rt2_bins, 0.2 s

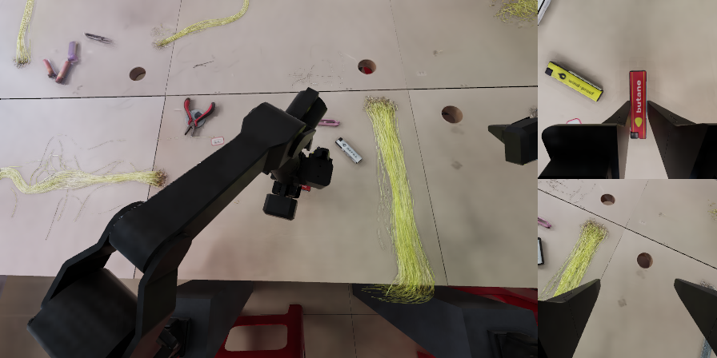R 416 -317 170, 59 9 -80, 36 -92 16, 86. L 332 80 43, -5 -19 -98, -97 24 0, 15. Camera 200 106 531, 28 6 -96, 2 -100 -6

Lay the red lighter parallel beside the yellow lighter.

0 128 128 128 128 128 128 0 135 126 131 128 128 128 255
